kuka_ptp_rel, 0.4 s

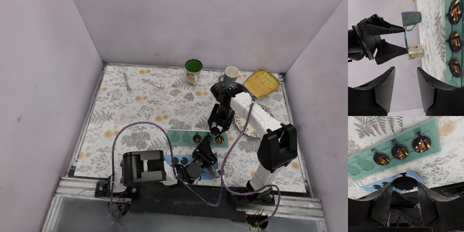R joints 25 106 88 -73 -1 49, 275 -143 119, 0 -1 -100, -40 -92 1, 44. L joints -81 116 40 69 -43 90, 213 -93 116, 80 -60 -8, -2 11 -99, 41. Camera -100 44 937, 47 2 -88, 4 -100 0

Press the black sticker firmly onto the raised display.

R: PTP_REL {A1 0.05, A2 -0.26, A3 -0.02, A4 0.05, A5 0.15, A6 0.21}
R: GRIP(37.3)
L: PTP_REL {A1 -0.11, A2 0.25, A3 0.31, A4 -0.02, A5 -0.39, A6 0.11}
